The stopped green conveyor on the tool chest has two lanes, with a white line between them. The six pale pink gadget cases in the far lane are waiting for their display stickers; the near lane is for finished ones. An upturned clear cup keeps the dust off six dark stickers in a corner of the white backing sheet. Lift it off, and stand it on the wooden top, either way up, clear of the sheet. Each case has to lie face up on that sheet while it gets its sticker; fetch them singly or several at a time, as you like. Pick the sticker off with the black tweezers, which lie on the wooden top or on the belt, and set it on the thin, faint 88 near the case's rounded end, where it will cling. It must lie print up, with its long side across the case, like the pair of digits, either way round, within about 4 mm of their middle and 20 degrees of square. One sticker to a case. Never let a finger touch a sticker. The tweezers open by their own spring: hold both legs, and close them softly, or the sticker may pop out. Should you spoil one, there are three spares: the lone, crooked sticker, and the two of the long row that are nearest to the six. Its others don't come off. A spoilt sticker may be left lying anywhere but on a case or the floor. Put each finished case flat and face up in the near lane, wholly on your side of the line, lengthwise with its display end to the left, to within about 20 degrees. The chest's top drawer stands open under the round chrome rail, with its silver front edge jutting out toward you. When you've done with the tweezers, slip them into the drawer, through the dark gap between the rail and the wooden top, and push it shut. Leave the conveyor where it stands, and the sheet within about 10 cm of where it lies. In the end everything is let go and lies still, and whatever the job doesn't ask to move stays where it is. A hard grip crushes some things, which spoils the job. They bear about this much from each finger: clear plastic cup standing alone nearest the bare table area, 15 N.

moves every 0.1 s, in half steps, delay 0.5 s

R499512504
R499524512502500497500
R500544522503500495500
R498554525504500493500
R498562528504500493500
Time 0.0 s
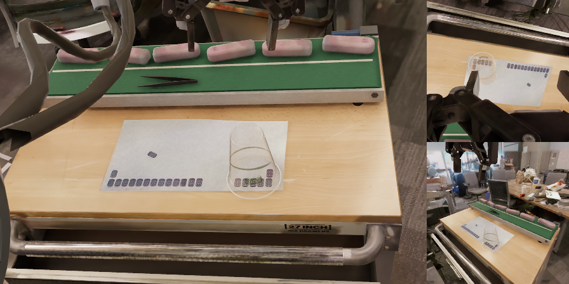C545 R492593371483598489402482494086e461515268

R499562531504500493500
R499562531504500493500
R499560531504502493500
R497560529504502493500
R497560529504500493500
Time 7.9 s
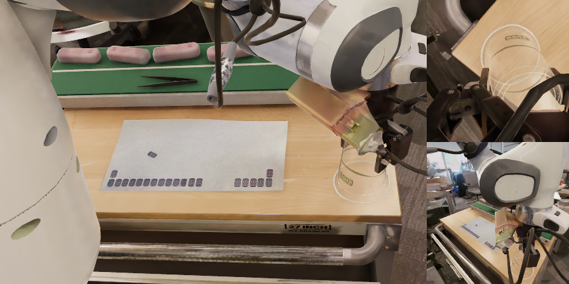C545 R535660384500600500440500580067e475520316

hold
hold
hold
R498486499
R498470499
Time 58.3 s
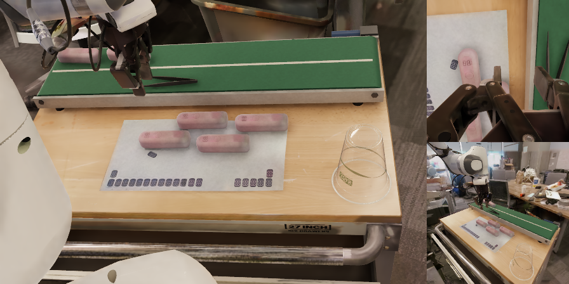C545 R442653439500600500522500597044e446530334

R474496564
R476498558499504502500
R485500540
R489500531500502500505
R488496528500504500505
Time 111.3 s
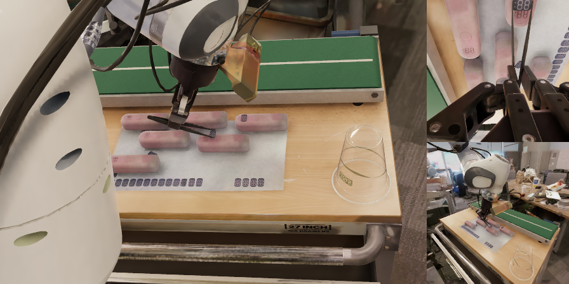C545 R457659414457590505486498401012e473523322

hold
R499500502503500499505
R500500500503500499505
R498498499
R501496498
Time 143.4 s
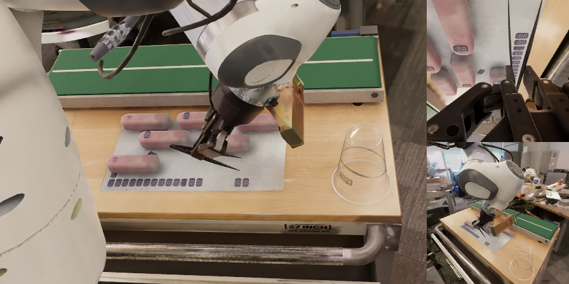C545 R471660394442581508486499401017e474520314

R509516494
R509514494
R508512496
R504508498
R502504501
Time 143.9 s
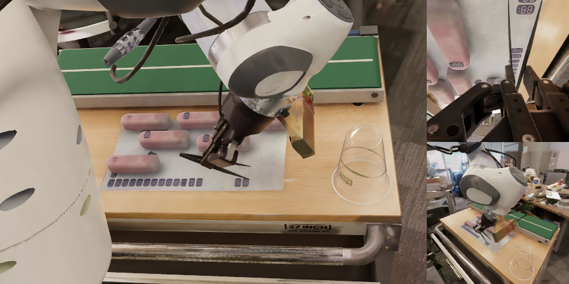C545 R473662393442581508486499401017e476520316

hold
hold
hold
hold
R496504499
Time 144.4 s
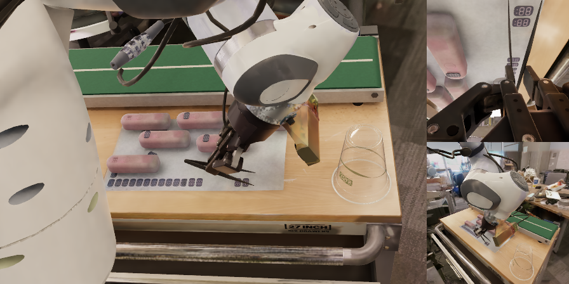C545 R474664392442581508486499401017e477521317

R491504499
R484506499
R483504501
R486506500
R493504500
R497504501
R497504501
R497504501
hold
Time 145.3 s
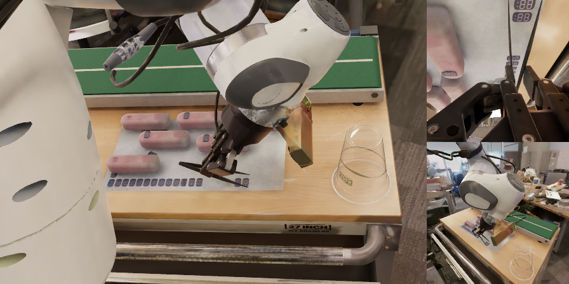C545 R471665392442581508486499401017e476521317

hold
R500502500
R500502500500500500495
R500502500500500500495
R499500502500500500495
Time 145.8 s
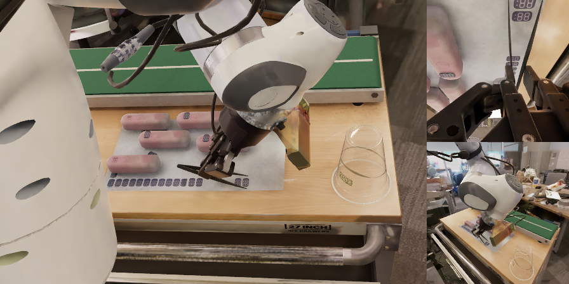C545 R471666392442581508486499401017e476521317

R500500500
R500498500
R502494501
R502488501
R500484500
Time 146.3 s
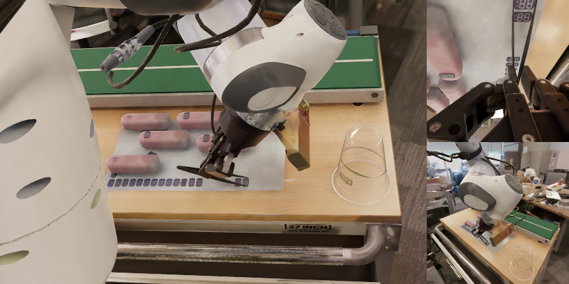C545 R471666392442581508486499401012e476521317

R499484497
R501490496
R502494494
R501496496
R501498496
R501498496
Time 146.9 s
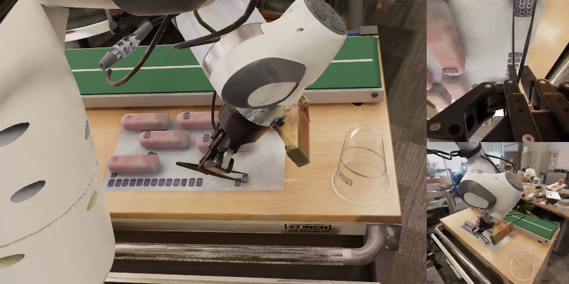C545 R470664393442581508486500401012e476521316

R501498496
hold
hold
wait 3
R495488504
R492476509
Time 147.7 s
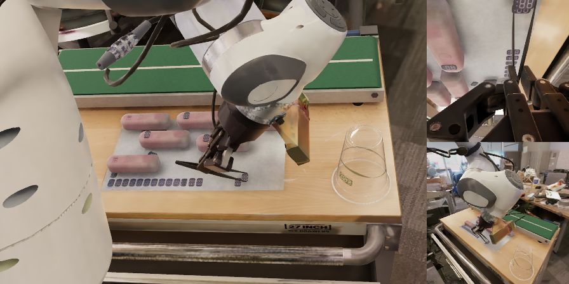C545 R471663392442581508486499401012e474520315

R479468520
R469470528
R459482535
R455490542501502503500
R453498548
R452504550
R452504550
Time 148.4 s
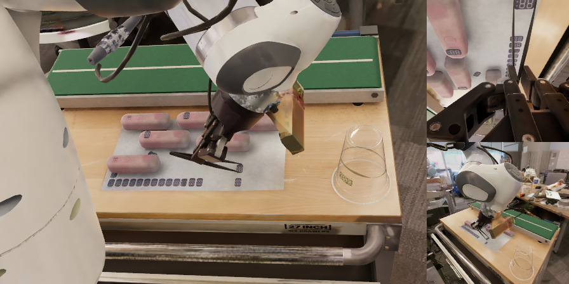C545 R467658395442581508486499401012e472519314

R451502549
R452502550502502501500
R452504550
R452504547502504501500
R451502549
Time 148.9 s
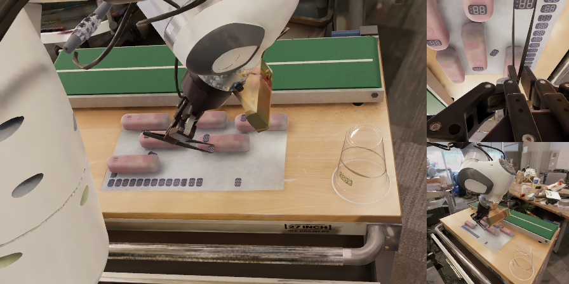C545 R455656406441581508486499401012e471521318

R451500549
R452502550
R454504547499502502500
R459504543
R472502532
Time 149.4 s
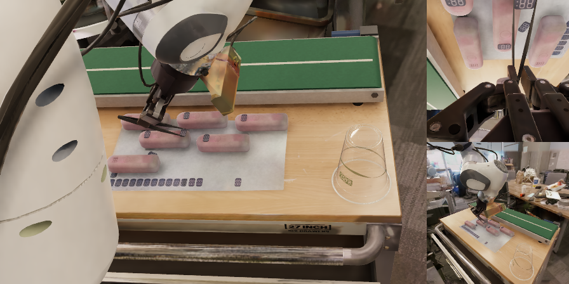C545 R441656419441580510484500401012e470524326

R478504526
R478504522
R478506522
R483504518
R488504514
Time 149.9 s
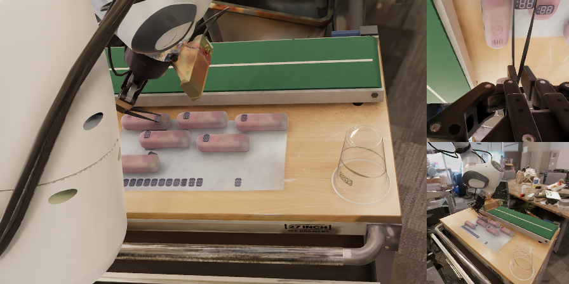C545 R431656428441580510483499401012e470528331

R488504514
R487506513
R488508514
R488508514
R493506510
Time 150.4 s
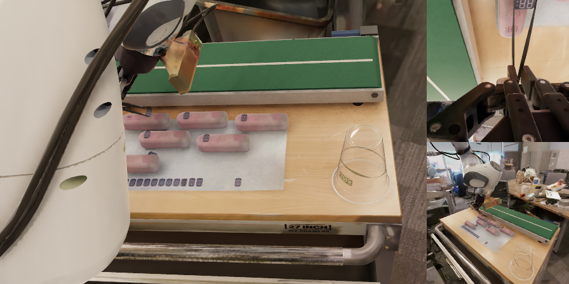C545 R427656432441580510483499401012e469530335

R497504505
hold
hold
hold
R489502502
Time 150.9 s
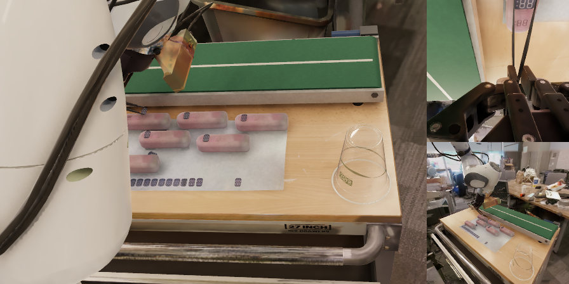C545 R424657435441580510483499401012e469531336

R480504501
R471504500
R471506500501502503500
R474506499
R479508498
R488506499
R494504501
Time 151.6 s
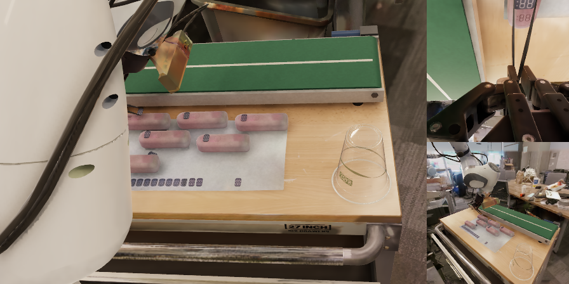C545 R421658435441580510483499401012e468532337

hold
hold
R502500501500500500505
R502500501500500500505
R500498500
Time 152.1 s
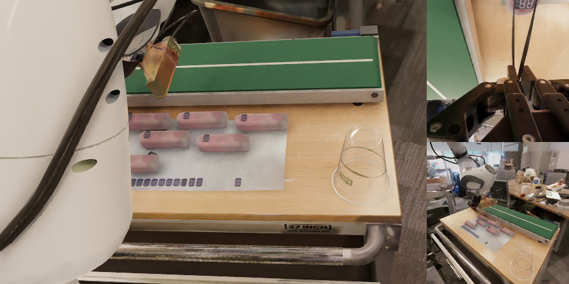C545 R417659435440579510482499402012e467533338

R500496500
R506492499
R512488501
R516488498
R516492498
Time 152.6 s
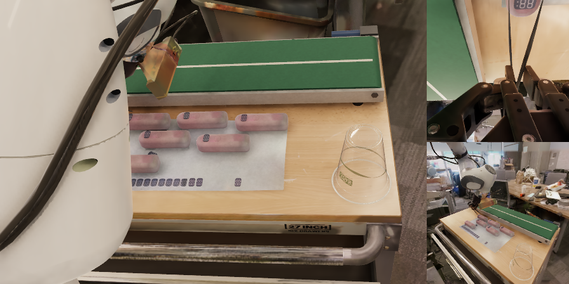C545 R417659435440579510482499402017e468533338

R514494497
R509496497
R510494499
R511494498
R508496498
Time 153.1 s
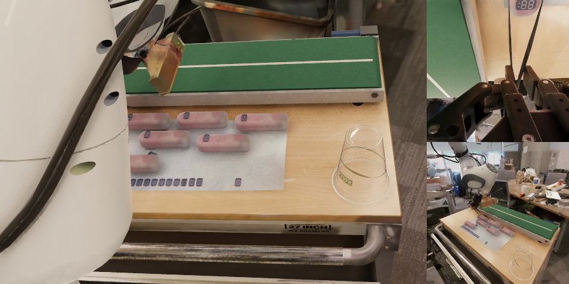C545 R419658435440579510482499402017e468532338

R504496498
hold
hold
R511498488
R521498480
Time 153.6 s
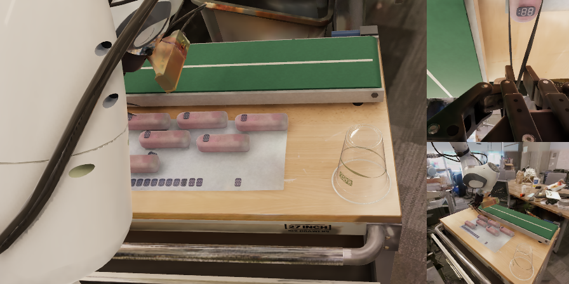C545 R422657435440579510482499402017e469531337

R537496467
R546496461502498501500
R550498454
R550498454500498500500
R548498453
R547496455499498502500
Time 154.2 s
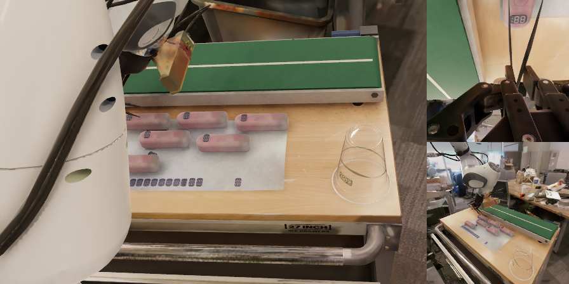C545 R425657432440579510482499402017e469530334

R550498454501498503500
R552498455
R550498454500498500500
R548496453
R550498454500496500500
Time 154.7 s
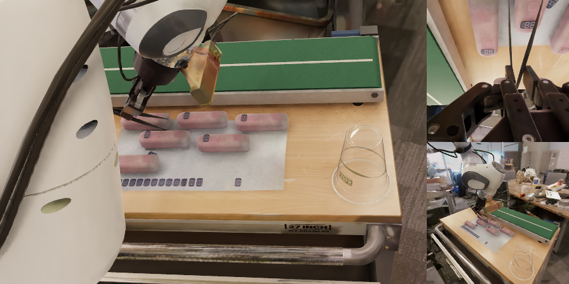C545 R439656420440579509484499401017e471525327

R551500452
R550500454
R550498454500498500500
R547502455
R541508460500498500500
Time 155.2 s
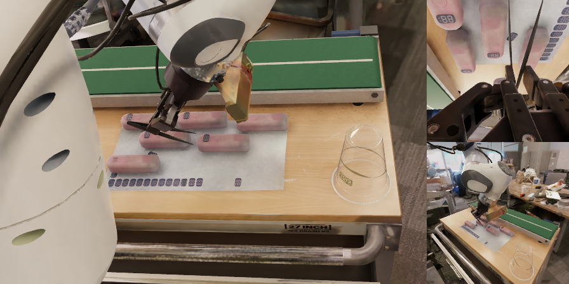C545 R452656409439579508486500401017e472522321

R524508475
R517512482
R514516486500498500500
R518520483
R515518488
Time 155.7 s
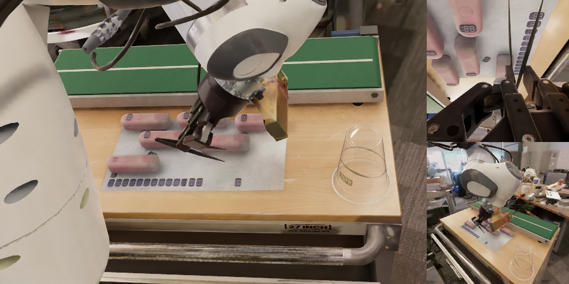C545 R465658397438578507488499401017e473520316

R510510492
R507508493
R509510494
R509514494
R509514494
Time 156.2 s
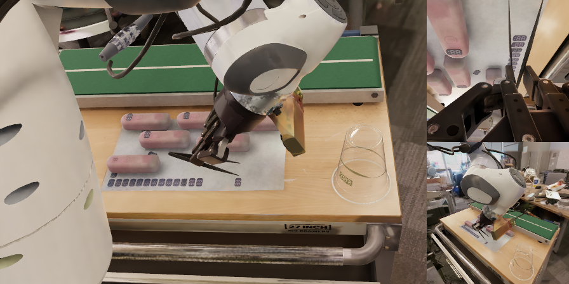C545 R469661394438578507488499401017e475521317

R506512494500498500500
R504506498
hold
hold
hold
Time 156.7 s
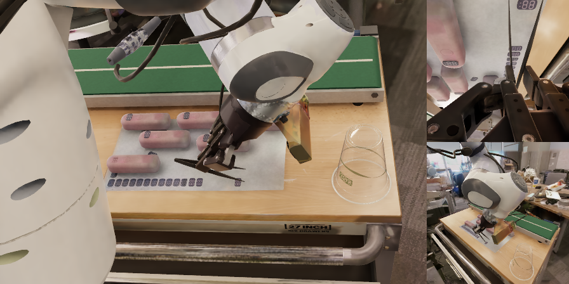C545 R470663393438578507488499401017e476521317

hold
R497502498
R492502497
R485504497
R481504499
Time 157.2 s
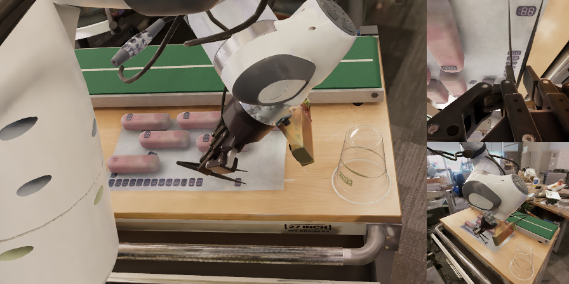C545 R471664392438578506489499401017e477522318

R484504499
R490504501
R496502499
R497504501
hold
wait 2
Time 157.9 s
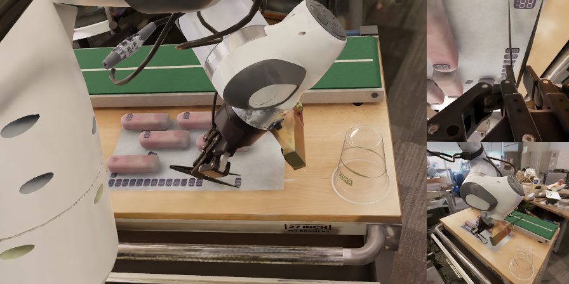C545 R467665392438578506489499401017e477522318

hold
R499500502500500500495
R500502500500500500495
hold
hold
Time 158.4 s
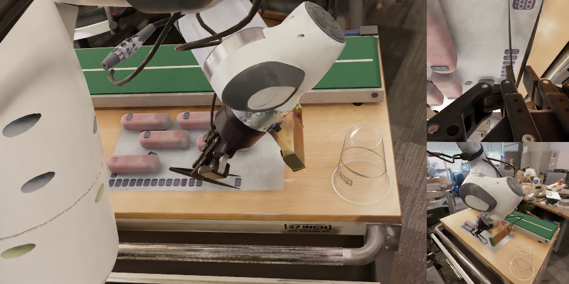C545 R467666392438578506489499401017e477522319

R500498500
R500494500
R500488500
R500484500
R500484500
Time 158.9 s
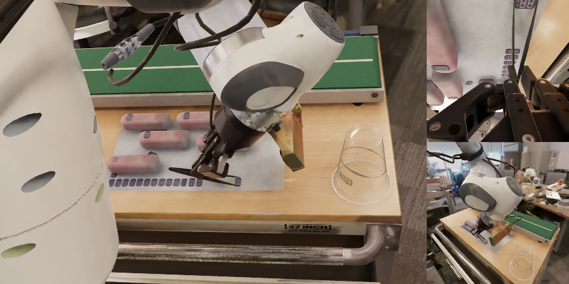C545 R467666392438578506489499401012e476522318

R499488497
R501494496
R501496496
R501498496
R501498496
R502496497
R501496498
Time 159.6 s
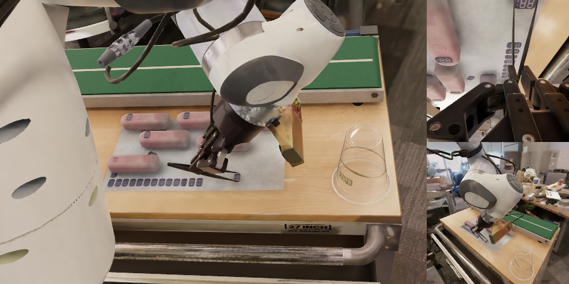C545 R467663392438578507489500401012e475521317

hold
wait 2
R494490501
R489478502
R474468509
R462466513
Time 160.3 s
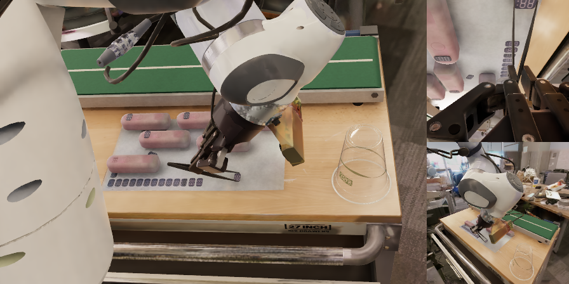C545 R467663392438578506489499401012e474520316

R449480519
R443490520501500503500
R441498520
R441500523
R439502527
R437502525
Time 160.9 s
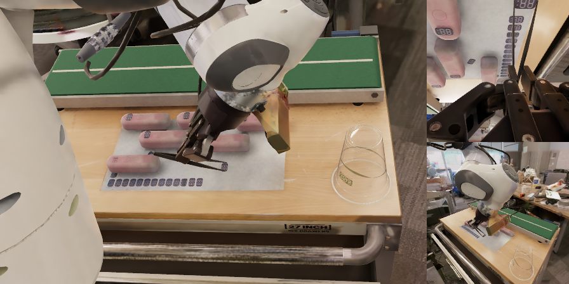C545 R460656394438578506490499401012e471519314

R439502527
R440500525502502501500
R442500526
R448502523
R464502517
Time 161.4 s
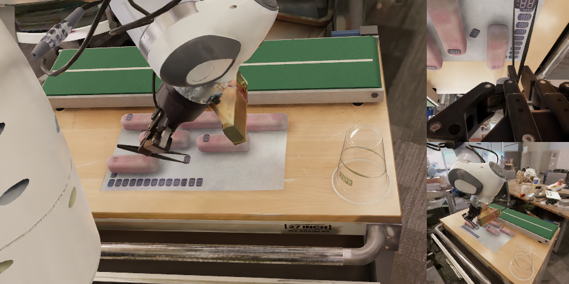C545 R442656400437578505490499400012e467519316

R471502514501500503500
R475502512
R474504514
R478504512
R483502508
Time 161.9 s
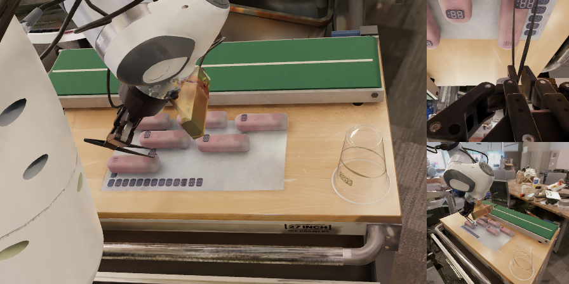C545 R429656405437577506490499401012e465520319

R486502507
R487504508
R486506510
R484506509
R491504506
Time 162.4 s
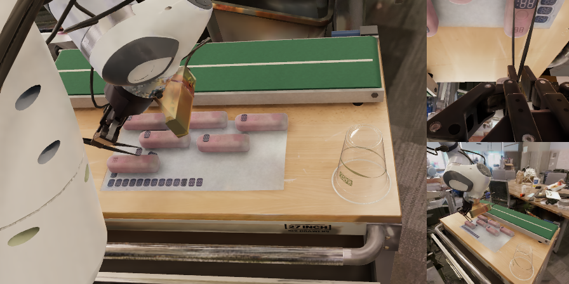C545 R424656407436577506490499400012e464521321

R497502505
R499500504
hold
hold
hold
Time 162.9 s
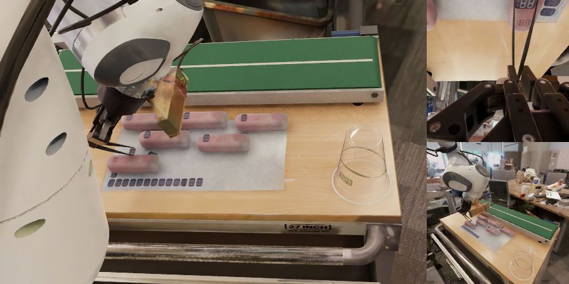C545 R421657408436577506490499400012e464522322

R490502501
R482504498
R472506496
R469506496
R473506497
R478506497
R489508498
R496506499
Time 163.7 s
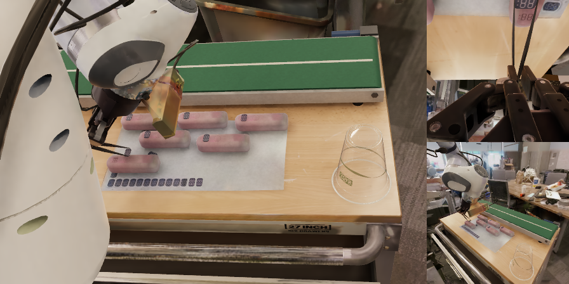C545 R417658407436577506490499401012e463522323

R502504501
hold
R500500500502502501505
R500500500502502501505
R501498498
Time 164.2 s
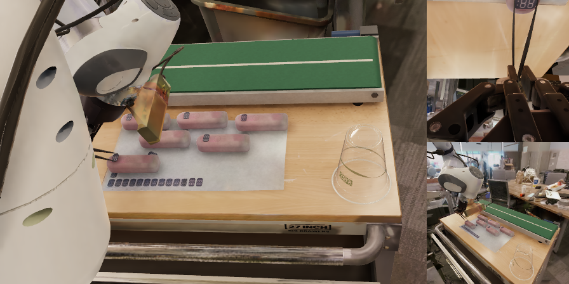C545 R413659407436577506490499401012e462522324

R503494499
R507490500
R513490499
R516492498
R514492500
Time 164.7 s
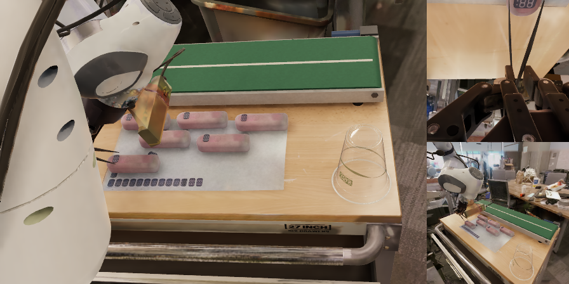C545 R413659407436577507489500401017e463522324

R513492499
R510494499
R510496499
R512496501
R507496500
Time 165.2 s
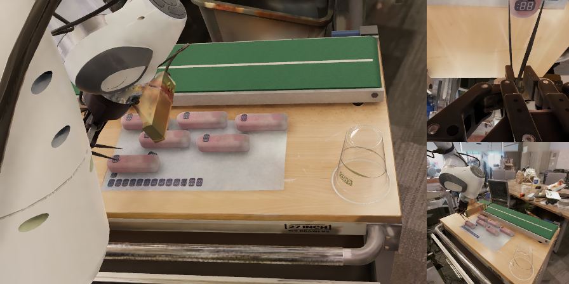C545 R416657407436577507489500401017e463522323

R503496499
hold
hold
R501494484500500500495
R503490471500500500495
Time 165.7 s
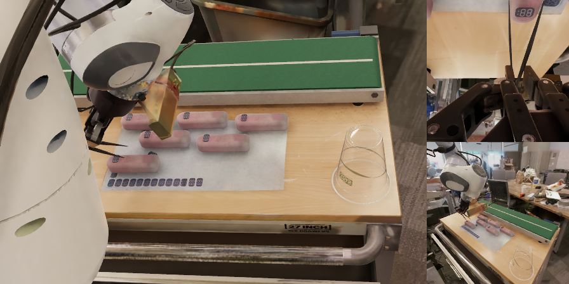C545 R419656408436577507489500401017e463521321

R506488451
R507490442500498500500
R507500435
R507506435500498500500
R508512433501496498500
R507512440
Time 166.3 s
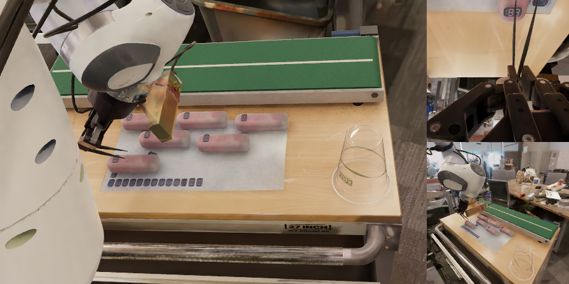C545 R419655402436577507489500401012e461519317

R504508462501498498500
R501508469
R501508474
R503508471500498500500
R503504478
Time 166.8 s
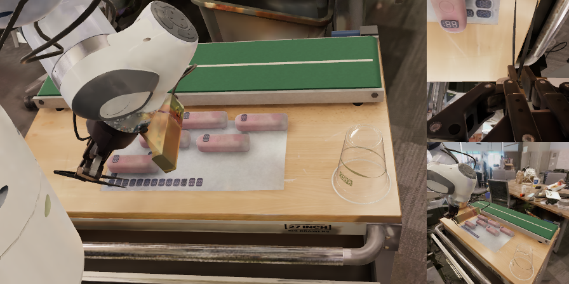C545 R421657385437578504492499400012e457516308

R500502486
R502502487
R500502486501498498500
R500502486
R500502486
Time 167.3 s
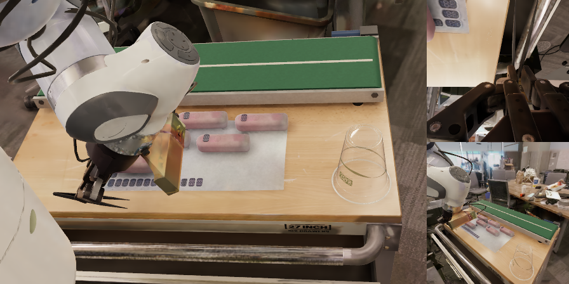C545 R422659378438578503494499400012e455515303

R503504488
R502502494
hold
hold
hold
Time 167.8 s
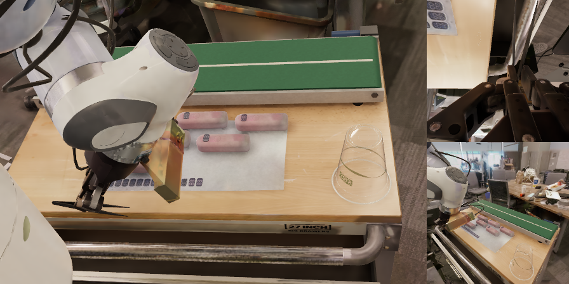C545 R422660374438579502495499400012e454515302

hold
hold
R499508502
R501516503
R499532504
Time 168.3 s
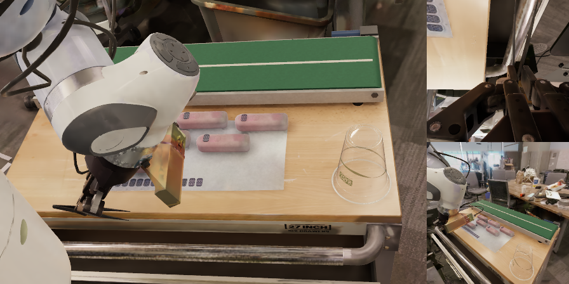C545 R422660374438578503495500400012e454515302

R499540509
R499542509
R500538507
R499530504
R498518503
R499514502
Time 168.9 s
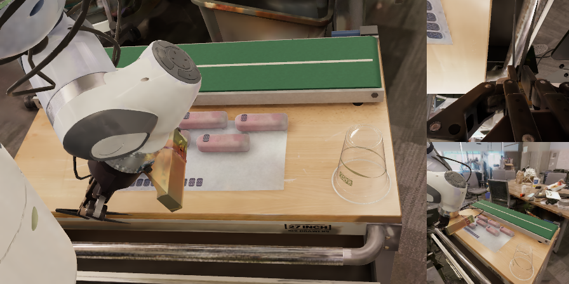C545 R422665374438579503495500400012e456516307

R499514502
R499520502
R498518503
R498514503
R499512502
